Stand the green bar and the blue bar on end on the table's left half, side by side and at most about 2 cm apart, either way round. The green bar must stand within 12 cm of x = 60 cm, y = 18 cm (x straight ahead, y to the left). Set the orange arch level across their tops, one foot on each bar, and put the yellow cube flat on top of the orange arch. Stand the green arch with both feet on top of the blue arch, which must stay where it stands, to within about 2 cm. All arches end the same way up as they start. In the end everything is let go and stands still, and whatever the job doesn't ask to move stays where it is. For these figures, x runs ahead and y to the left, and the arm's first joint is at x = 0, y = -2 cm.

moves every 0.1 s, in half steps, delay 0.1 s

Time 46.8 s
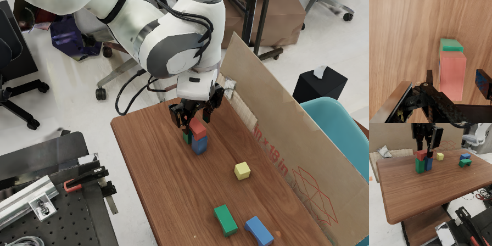C550 R510664378499600497581503558057e432529323

hold
hold
hold
hold
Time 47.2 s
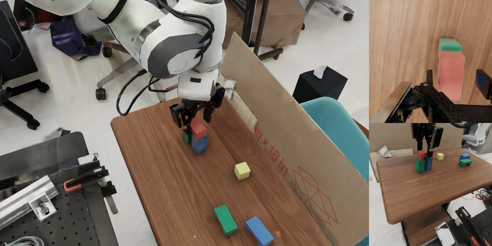C550 R510664378498600498581503558057e432530323

R498480502
R498460500
R506432494500504500500
R511406485500506500500
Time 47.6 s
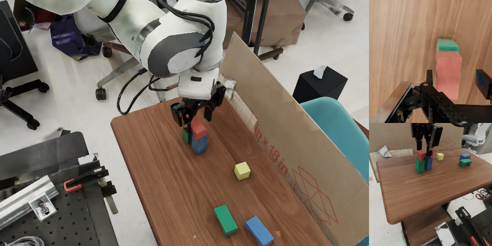C550 R511662379500600499581501558057e432529322

R528414462498512502500
R545432443498516502500
R566478424498524502500
R583516411498528502500
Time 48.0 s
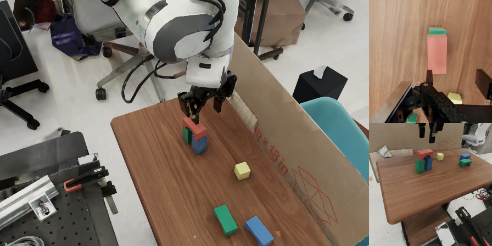C550 R518652374501600500585500553057e432527319

R591552409498530502500
R599576412498530502500
R592588429498526502500
R583594445498520500500
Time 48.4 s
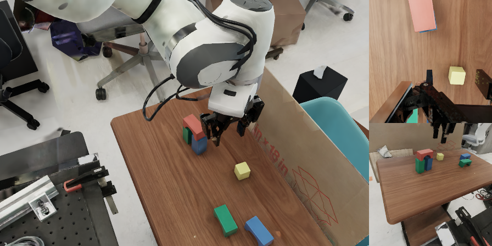C550 R531659359499600500592501539057e438531317

R558584471498512498500
R538574490
R520546503
R512522507
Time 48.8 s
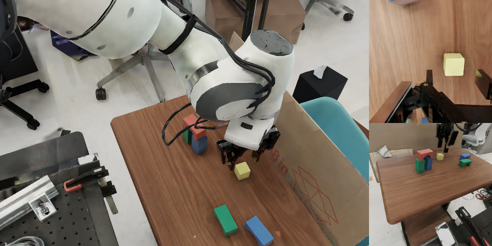C550 R537671355499600500594501535057e445539318

R508504508
R506496506
R504494504
R502496504
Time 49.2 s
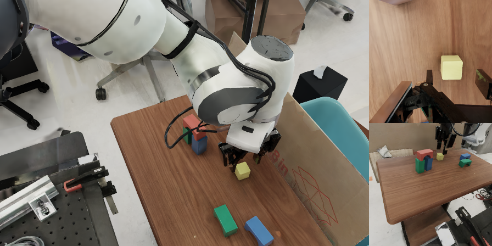C550 R538672355500600500594500535057e446541319

hold
hold
hold
hold
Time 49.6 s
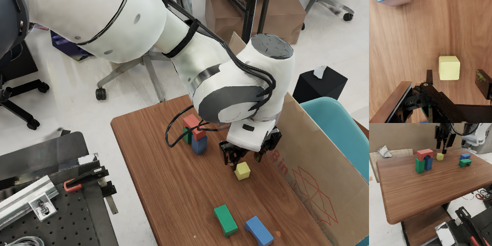C550 R539672356500600500594500535057e446541319

R498502496
R498502496
hold
hold
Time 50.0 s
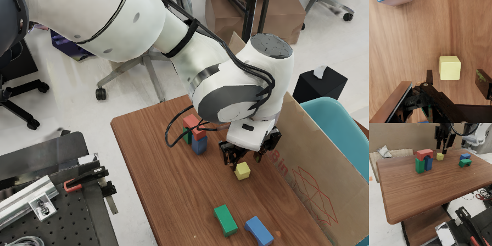C550 R539672355500600499594500535057e446541320

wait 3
R500518500
R500536500
R500548502
R504554502
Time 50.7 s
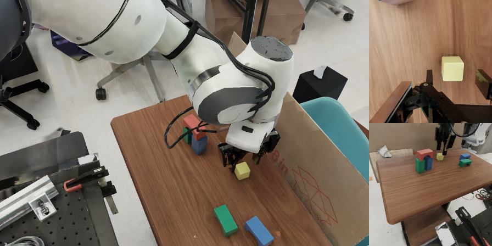C550 R537675355499600499594502535057e446542320

R508540504
R508524506
R510510507
R508500508
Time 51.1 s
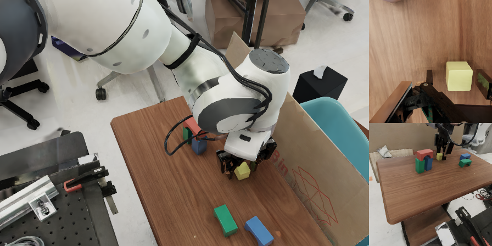C550 R537680355498600498594502534057e448545321

R508498506504498498460
R506500506504498498460
R504500504502498498460
R502502502502498498460
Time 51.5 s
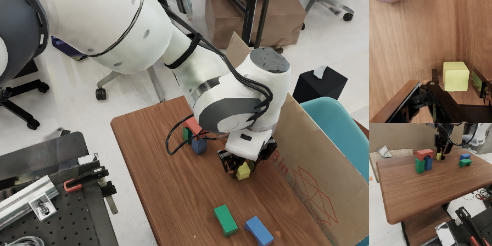C550 R538680355499600499594501534040e448545321

R500502500502498500466
R500502498502498500472
R498502498500498500472
R498502498500498500472
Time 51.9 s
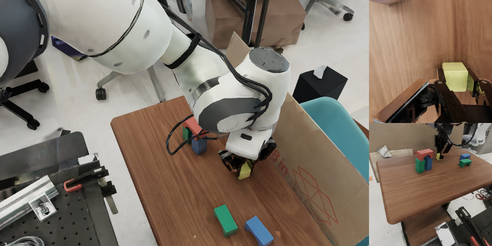C550 R539680356500600499594501535029e448545321

R498502498
R498502498
R498502498
R498502498
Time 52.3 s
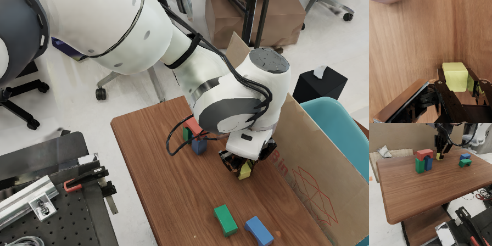C550 R539680356500600499594500535029e448545321

R498478498
R498454498
R488406505500494500490
R481360511500490500490
R448332529498482502490
R416320543496476504490
R381338563496472504490
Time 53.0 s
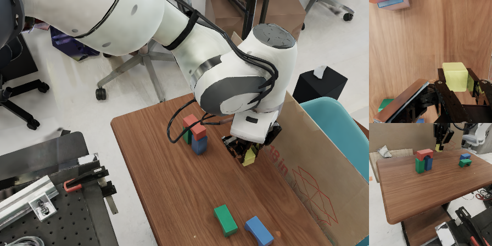C550 R538662361501600501591498542029e442536319

R358362576494470504490
R354408574494474502490
R358442568494478502490
R390496542494486502490
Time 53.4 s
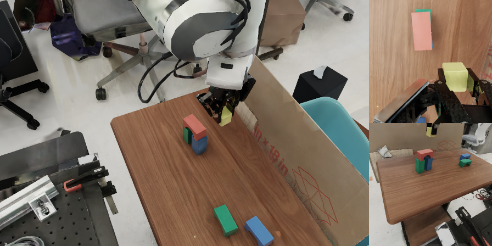C550 R520646376500600502583499556029e431526318

R423534520494494500490
R460548500494500498490
R485550489494504496490
R499530490496506496490
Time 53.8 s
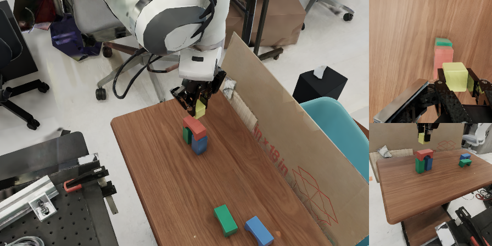C550 R510651379498600501580501560029e428524319

R504512494496506496490
R506498496496506496490
R506490496496506496490
R506488496496506496490
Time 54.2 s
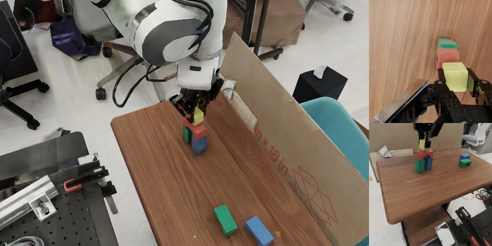C550 R509655379498600501580501560029e429525320

R504488496496506496490
R504488498496506498490
R502488500
R500490500
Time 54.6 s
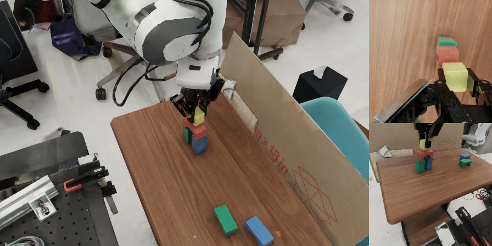C550 R510655379500600500581500558029e428525320

R498492498
R498496498
R496498496
R498500496
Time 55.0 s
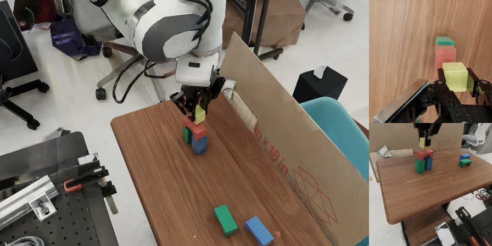C550 R510654379500600499581500558029e428525320

hold
hold
hold
hold
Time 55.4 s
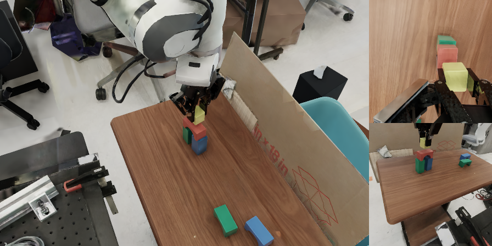C550 R510654378499600499582501558029e428525320

R500506502
R500512504
R498516502498500502490
R498522502
R498522502
R498524504
R500520504
R500518504
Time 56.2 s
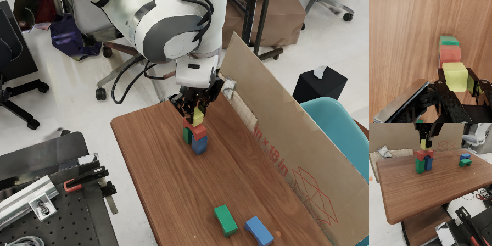C550 R509655378498600498581503558029e428525320

R502516504500502500528
R502514506500502500528
R502514506500502500528
R502514506500500500519
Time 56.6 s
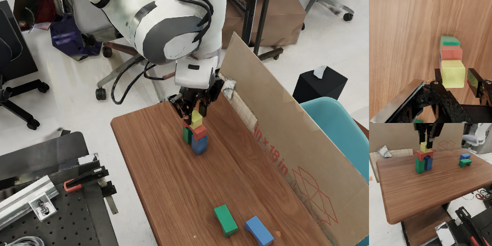C550 R509656378498600498582503558046e428525321

R504512506500500500511
R504508506
R506504506
R504502504
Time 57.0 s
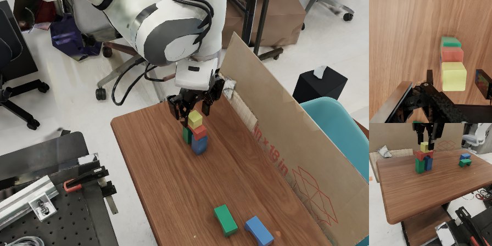C550 R509657378498600497582503558056e429526321

R502500504
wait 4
R500476500
R498454500
R501420488500502500500
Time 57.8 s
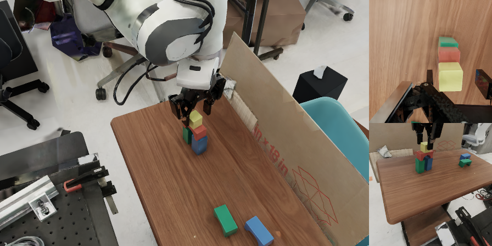C550 R510656379499600498582502558056e429525321

R500392472500504502500
R506404436500506502500
R513426405498508502500
R519480367498510502500
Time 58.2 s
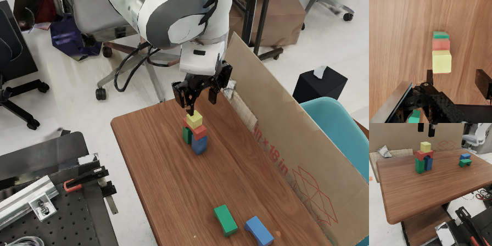C550 R514644376500600499584500555056e427522317

R521528343498512502500
R523564332500512502500
R525584334502512502500
R524594344504510502500
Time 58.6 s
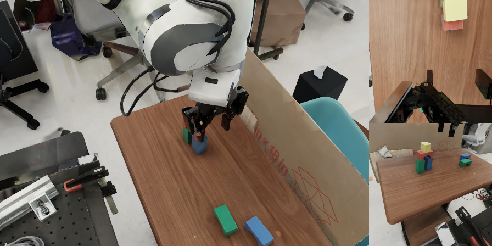C550 R520650352500600497588501547056e428521312

R526600354504510502500
R527594370504508500500
R526588382504506500500
R519574413
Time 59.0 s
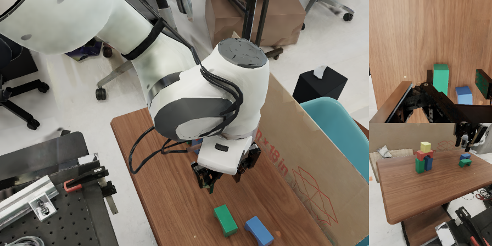C550 R524664331500600497592501540056e435525309

R513560439
R506538468
R501518490
R500504500506496502500
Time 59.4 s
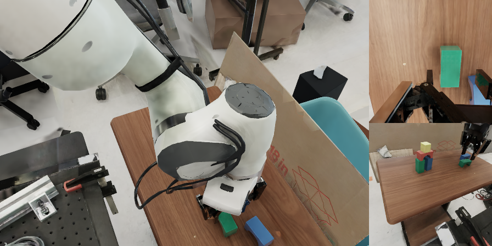C550 R526672323500600497592501539056e440528308

R500498502506496502500
R502496502506496500500
hold
hold
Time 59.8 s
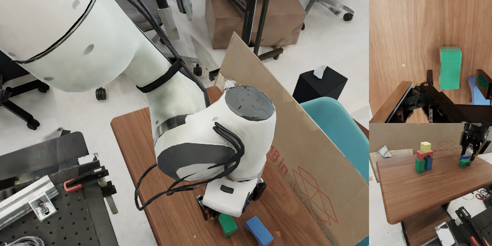C550 R526672324500600499592501539056e440529308

hold
hold
hold
R498496500
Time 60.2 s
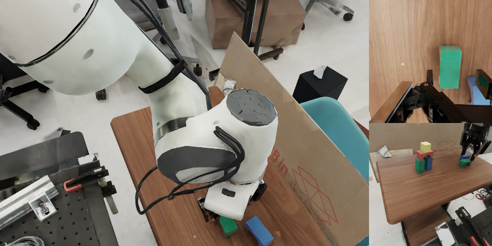C550 R526672323500600500592500540056e440528308

R496496500
R496496500
R496498500
R496498500
R496498498
R496500498
R496500498
R496518498
R496536498
R498548498
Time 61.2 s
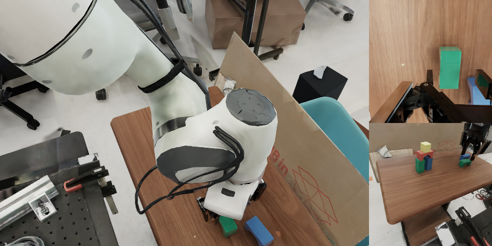C550 R526672324500600500592500540056e440529308

R502558500
R506550500
R508538500
R510524499
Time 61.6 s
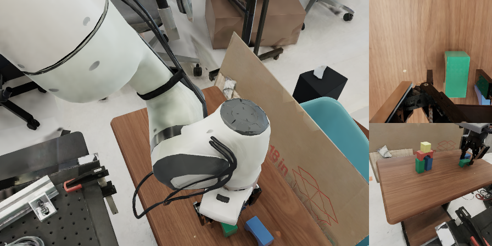C550 R524678323500600500592500540056e442530308

R512516501
R514512501500500500460
R514512501500500500460
R512512501500498500460
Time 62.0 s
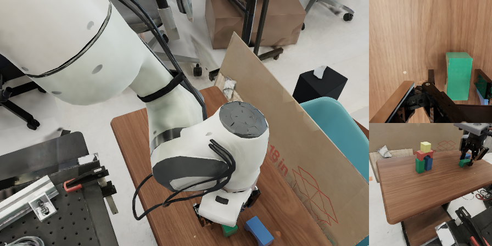C550 R525678323500600500592500540044e443531308

R510512501500498500460
R506510502500500500466
R502508500498500502471
R500508500498500502471
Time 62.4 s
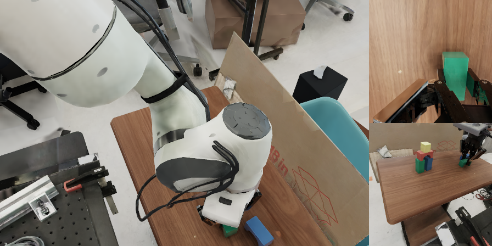C550 R526679324500600500592500540030e443532309

R498508498498500502471
R496508498
R496508498
R496508498
R496508498
R494486498
R494466498
R504428494498496502490
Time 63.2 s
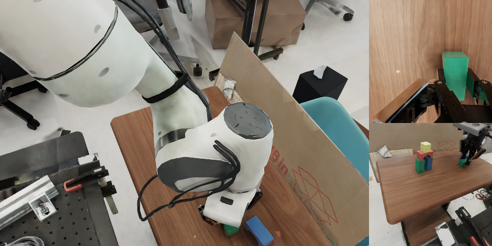C550 R527679324500600500592500540030e443532308

R514392491498490502490
R535374482498484502490
R553372473498480500490
R570404464498478500490
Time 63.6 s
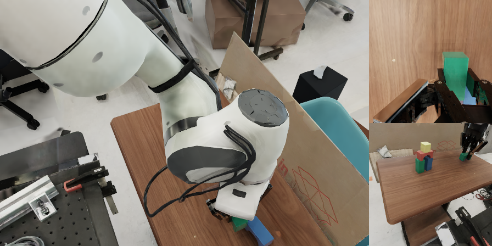C550 R531670324500600501590500544030e442530307

R582438455496478500490
R568490458496484502490
R554530467494488502490
R533548482494492502490
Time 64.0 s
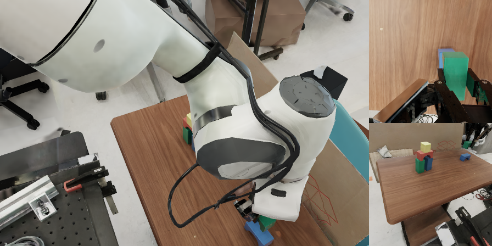C550 R543662318501600502585498552030e444531304

R518550493496494502490
R510528499
R508504502
R508488500
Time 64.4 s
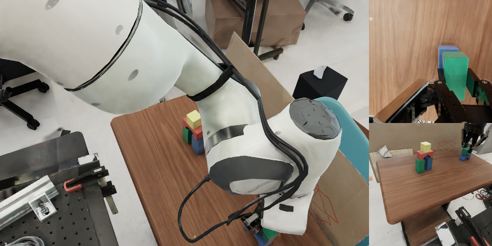C550 R544671317499600500584501554030e448536305

R508478500
R506478498
R502480498
R500482496
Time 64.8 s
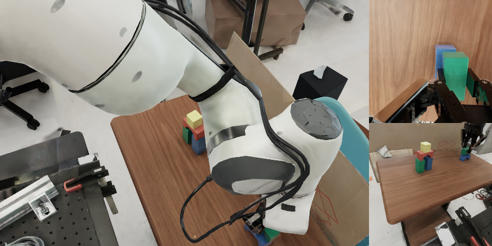C550 R546670318499600500584500554030e449537305

R496484496
R494486496
R492490496
R490496497
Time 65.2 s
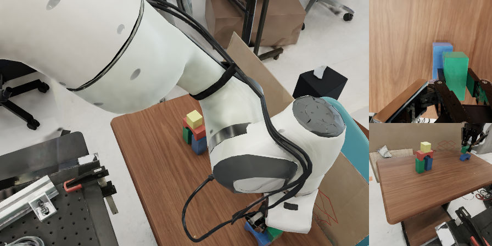C550 R547668317501600500584499555030e448536305

R490500499
R490502499
R494502500
hold
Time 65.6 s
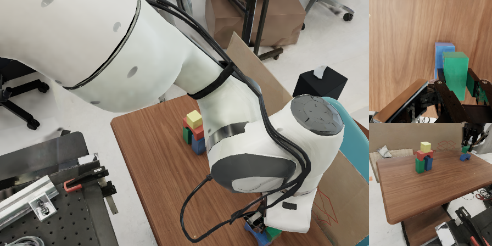C550 R545669317500600500584500555030e448536305

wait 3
R502504500498502502490
R500510500
R498514500498504504490
R496518500498506504490
R496518500498506504490
R498520500498506504490
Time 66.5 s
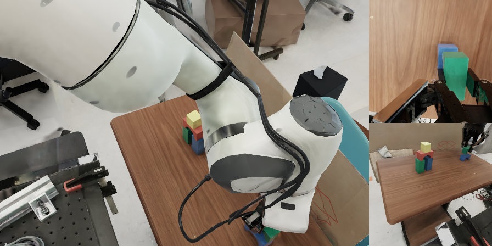C550 R544669317499600500584501555030e448536305

R500518500
R502518502
R502516502498504502528
R504514502498504502528
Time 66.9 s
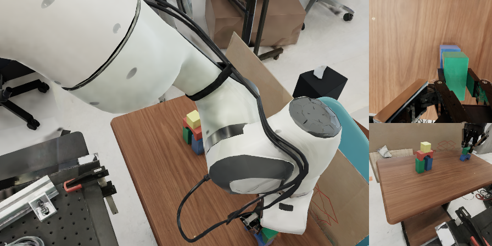C550 R544669317498600500584502554030e448536305

R504514502498504502528
R504514502498504502520
R506512502498502500511
R506510502
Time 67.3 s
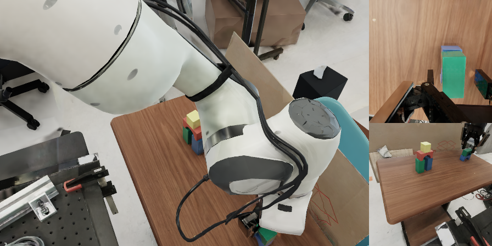C550 R543671317498600499585502553058e448536305

R508506504
R508502504
R506500502
R504498500
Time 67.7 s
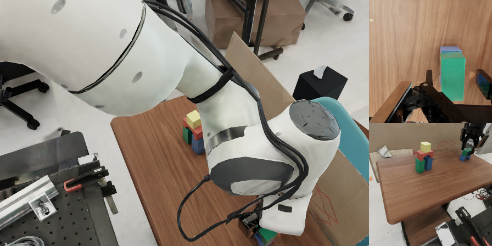C550 R544672317498600499585502553058e449537305

hold
hold
hold
R498482498
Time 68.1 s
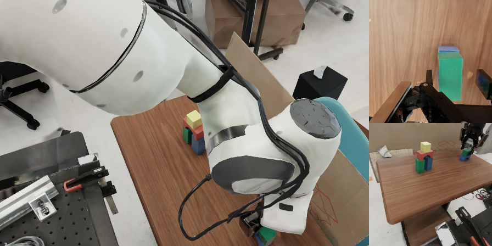C550 R544671317498600499585502553058e449537306

R498466498
R498436500
R494408500
R490396501502500502527
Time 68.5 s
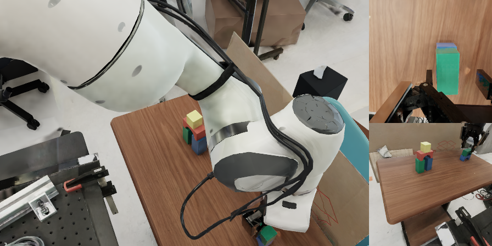C550 R546667317499600498585502553058e447535305

R488396501502500502527
R484416501502500502524
R484436499502500502515
R484462499502500502506
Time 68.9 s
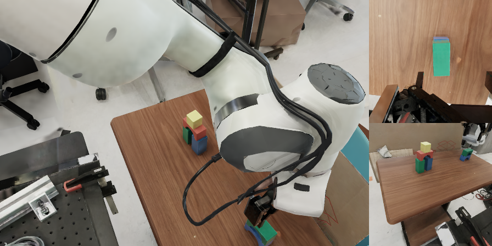C550 R547654317499600499585502553084e444531304

R484480499
R484490499
R484494499
R484492499
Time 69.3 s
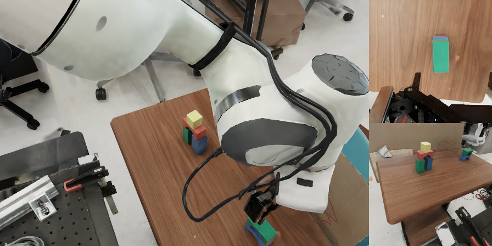C550 R546652317499600499585502553084e442529304

R484492501
R486492501
R490494501
R494496500
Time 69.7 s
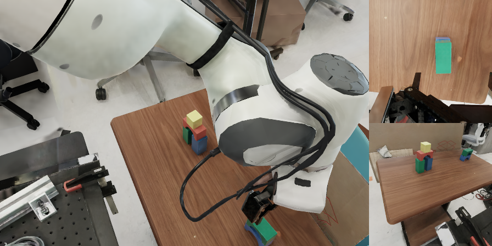C550 R545652317498600499585502553084e442529303

hold
hold
hold
hold
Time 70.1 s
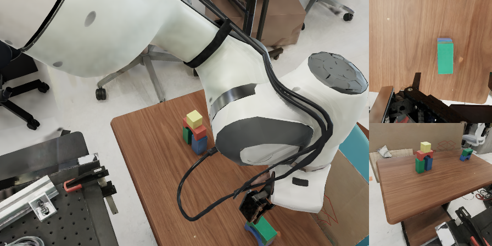C550 R544651317498600499585502553084e441528303

R504502502
R504502502
R504502502
hold
